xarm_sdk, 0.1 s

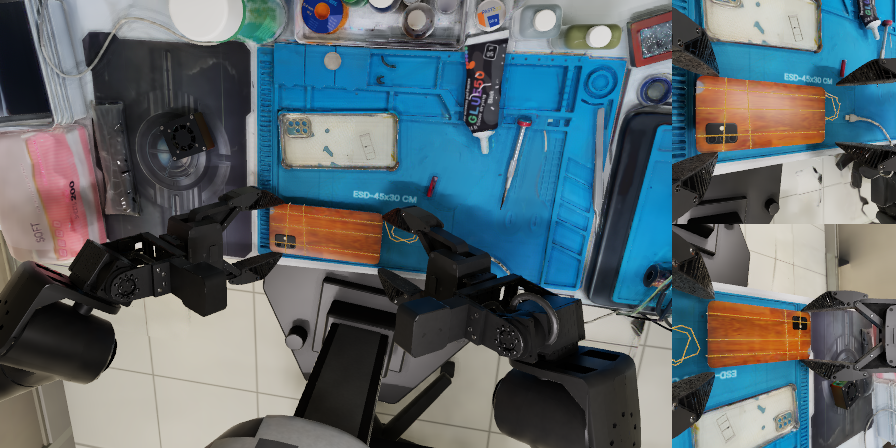R 264 -35 54, -7 70 -71, 99 10 0, 73. L 247 115 33, 5 -57 -82, -100 -9 0, 74. Camera 527 -64 733, -34 13 -93, 15 -97 -19
right.set_servo_cartesian([263.6, -35.3, 53.6, 179.6, -44.7, 96.2])
right.set_gripper_position(669)
left.set_servo_cartesian([247.5, 114.8, 33.3, 179.9, -35.2, -84.6])
left.set_gripper_position(677)

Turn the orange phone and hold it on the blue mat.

right.set_servo_cartesian([263.9, -35.5, 53.8, 179.6, -44.7, 96.3])
right.set_gripper_position(648)
left.set_servo_cartesian([247.4, 114.9, 33.2, 179.9, -35.2, -84.6])
left.set_gripper_position(301)
